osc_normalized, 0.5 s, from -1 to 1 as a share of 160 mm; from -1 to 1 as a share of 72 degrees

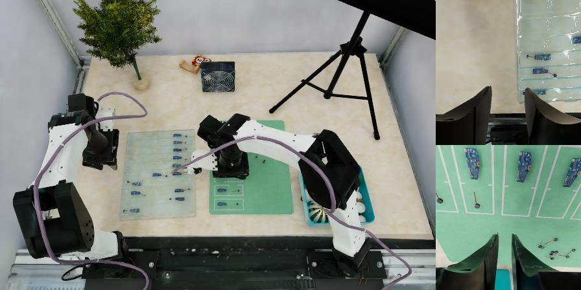R 250 -28 51, -1 5 -100, 100 8 -1, 14. L 258 352 112, 24 -1 -97, -1 -100 1, 40. Camera -155 16 959, 49 2 -87, 0 -100 -2

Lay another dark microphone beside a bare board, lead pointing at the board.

[0.316, -0.169, -0.007, -0.006, 0.003, -0.137, 0.68, 0.000, 0.000, 0.000, 0.000, 0.000, 0.000, 0.09]
